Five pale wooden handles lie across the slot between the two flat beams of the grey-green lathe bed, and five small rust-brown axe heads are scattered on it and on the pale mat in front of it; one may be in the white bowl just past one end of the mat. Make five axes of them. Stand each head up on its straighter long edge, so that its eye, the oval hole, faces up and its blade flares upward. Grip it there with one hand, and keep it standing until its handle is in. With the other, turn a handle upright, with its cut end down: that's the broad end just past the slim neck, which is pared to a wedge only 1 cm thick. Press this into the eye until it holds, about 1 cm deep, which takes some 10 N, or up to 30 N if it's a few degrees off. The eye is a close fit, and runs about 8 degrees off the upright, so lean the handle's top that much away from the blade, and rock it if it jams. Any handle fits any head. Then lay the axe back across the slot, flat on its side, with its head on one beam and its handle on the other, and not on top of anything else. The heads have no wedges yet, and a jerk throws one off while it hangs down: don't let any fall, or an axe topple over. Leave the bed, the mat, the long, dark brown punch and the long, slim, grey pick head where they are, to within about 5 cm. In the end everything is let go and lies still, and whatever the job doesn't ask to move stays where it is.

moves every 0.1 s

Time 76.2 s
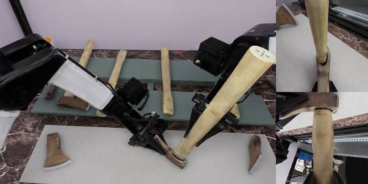C545 R533606311446572457577522440029 L524635322574539445437509423014

R502510499 L494507497497498506490
R502505501 L494507497497498506490
R502502500 L494507497497499506490
R503502500 L494507497497499506490
R503502499 L494507496497499506490
R502501499 L494507496497499506490
R502501499 L494507496497499506490
R502501499 L494507497497498506490
L494507497497498506490
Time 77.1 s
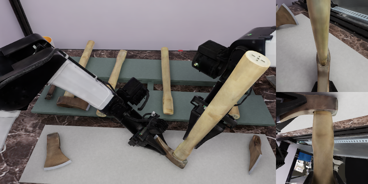C545 R533607311446572457577521440029 L524635322574539445437509423014

R513525507504500489490 L494507497497498506490
R525549514508501479490 L494507497497499506490
R540570520512500468490 L494507497497499506490
R554589525516500458490 L494507497497499506490
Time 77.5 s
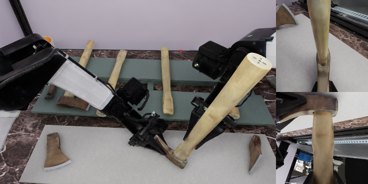C545 R533608311446573457577522440029 L524635322574539445437509423014

R553587524515500458490 L494507496497499506490
R500500500500500500490 L494507496497499506490
R500500500500500500490 L494507496497499506490
L494507497497499506490
R501502501 L494507497497499506490
R501502501 L494507497497499506490
R501501500 L494507496497499506490
R500500500500500500490 L494507496497499506490
L494507496497499506490
L494507497497499506490
L494507497497499506490
L494507497497499506490
L494507496497499506490
L494507496497499506490
L494507496497499506490
L494507497497499506490
L494507497497499506490
L494507497497499506490
L494507496497499506490
L494507496497499506490
L494507496497499506490
L494507497497499506490
L496501497497499503529
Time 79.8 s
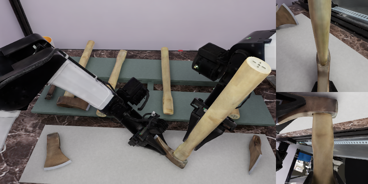C545 R533608311446572457577522440029 L524636322574539445437508422015

L498495497498500501529
L489482498497503498526
L488458505499506490500
R500500501505499507490 L477446518500504490500
